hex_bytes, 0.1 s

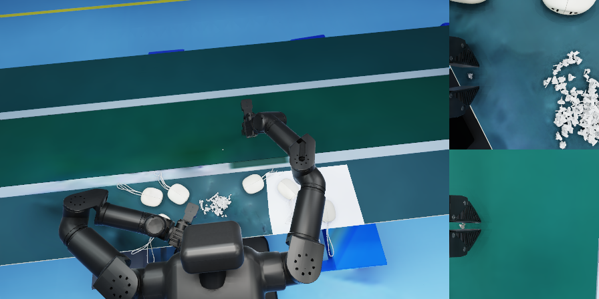R 98 1222 588, -4 96 29, 99 0 15, 9. L -167 1232 81, 0 100 0, 93 0 -37, 27. Camera 1270, -2 93 37, 100 2 0

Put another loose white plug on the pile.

800800800800800800FFF7EE7FC80B800800800BD3
